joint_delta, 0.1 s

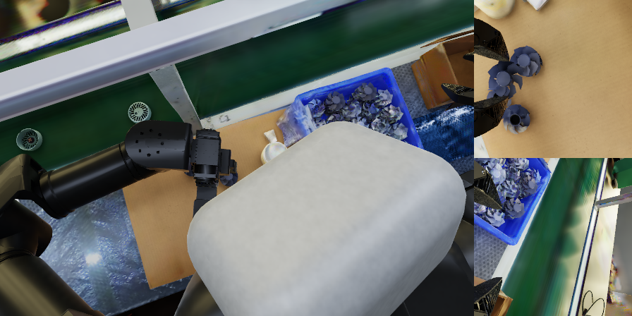R joints 19 -22 -65 -108 5 27 96, 267 -548 198, 69 41 -59, 49 -87 -2, 92. L joints -64 40 -92 -121 -36 -29 -84, 247 59 75, 0 0 -100, 40 91 0, 49. Camera 144 38 847, 14 -5 -99, -34 -94 0

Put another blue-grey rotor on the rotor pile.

L516484492495482523494496
